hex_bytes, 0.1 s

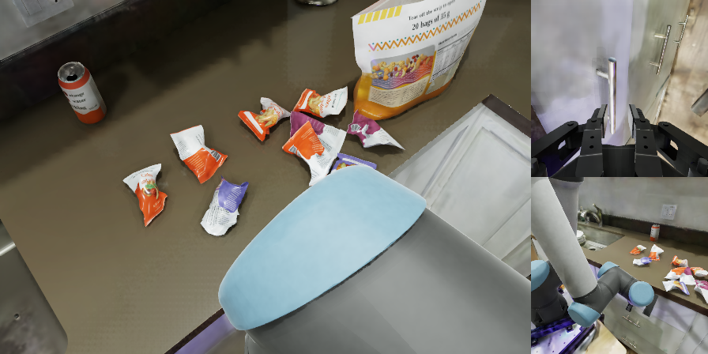R 79 838 270, -60 78 16, 53 54 -65, 25. Camera 746, 0 85 52, 100 1 0

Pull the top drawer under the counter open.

8187E8843800800800B3C
